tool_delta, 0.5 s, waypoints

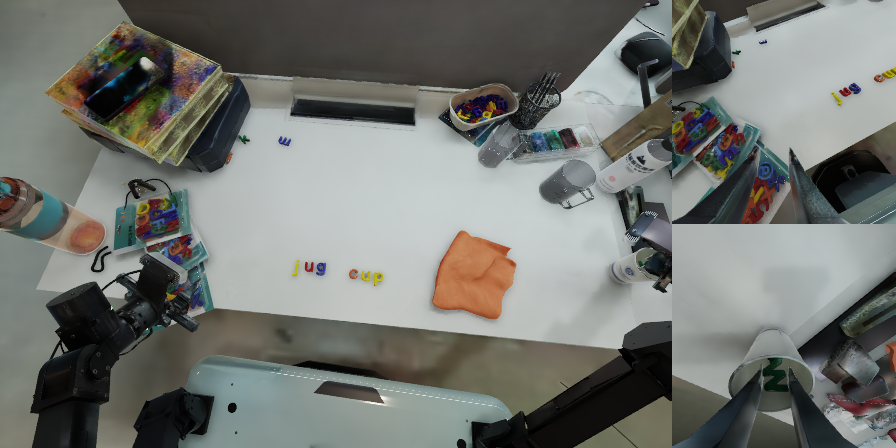R 665 661 160, 9 99 7, 71 -11 70, 27. L -296 609 119, 33 66 68, 85 11 -52, 32. Camera 739, -1 93 36, 100 1 0

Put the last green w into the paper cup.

R501500510501500499515 L500500500500500500499
